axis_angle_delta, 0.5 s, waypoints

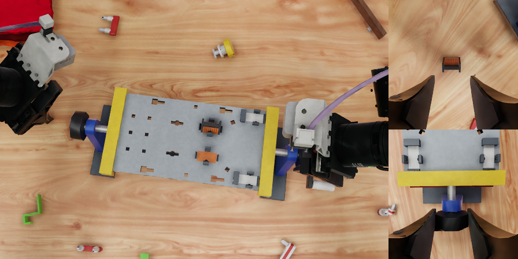R 269 -161 116, 10 70 -71, 99 -13 1, 44. L 361 277 67, 26 -29 -92, -76 -65 -1, 50. Camera 148 -1 755, 24 0 -97, 0 -100 0

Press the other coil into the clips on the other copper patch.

right rotation: -0.31 0.11 -0.95 0.1; gripper: 0.0
left position: 0.2 0.1 -1.9; rotation: -0.90 -0.04 0.44 1.1; gripper: 5.0
